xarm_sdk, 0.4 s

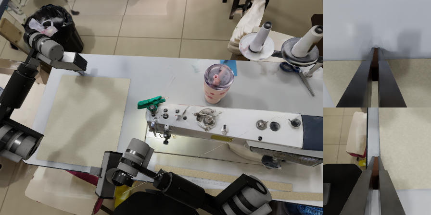R 291 194 17, 1 57 -82, 100 -1 0, 0. L 705 398 15, 11 1 -99, -2 -100 -1, 0. Camera 328 -140 781, 30 17 -94, 14 -98 -13
right.set_servo_cartesian([290.8, 194.2, 17.3, -179.9, -35.0, 89.2])
right.set_gripper_position(0)
left.set_servo_cartesian([704.7, 398.4, 14.7, -179.3, -6.2, -1.3])
left.set_gripper_position(0)

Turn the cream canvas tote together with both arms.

right.set_servo_cartesian([313.1, 158.0, 18.3, -182.4, -28.5, 89.7])
left.set_servo_cartesian([671.5, 449.6, 14.2, -179.5, -0.9, -1.3])
